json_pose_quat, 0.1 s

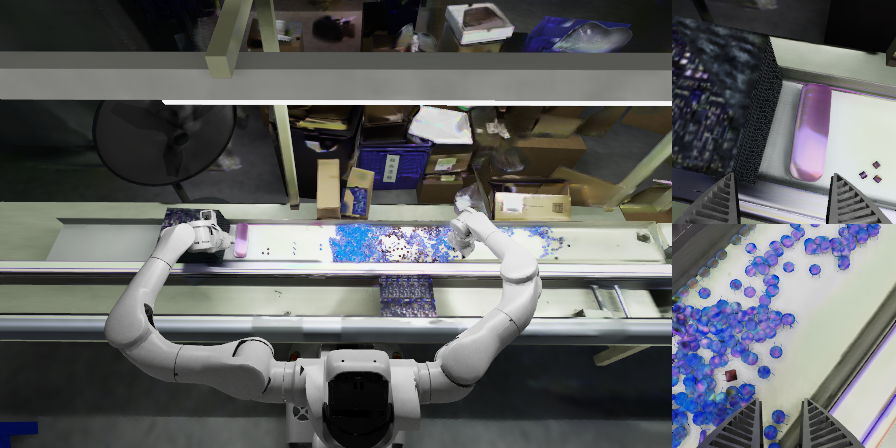R 597 -467 32, 18 -23 -96, -77 -63 0, 30. L 552 471 186, 46 10 -88, 20 -98 -1, 71. Camera -174 41 1381, 56 0 -83, 0 -100 0
{"right": {"position": [0.597, -0.467, 0.032], "rotation": [0.065, 0.894, -0.423, 0.133], "gripper": 0.030}, "left": {"position": [0.552, 0.471, 0.186], "rotation": [0.027, -0.965, -0.097, -0.242], "gripper": 0.071}}

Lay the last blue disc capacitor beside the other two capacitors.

{"right": {"position": [0.598, -0.466, 0.029], "rotation": [0.062, 0.894, -0.423, 0.131], "gripper": 0.020}, "left": {"gripper": 0.072}}
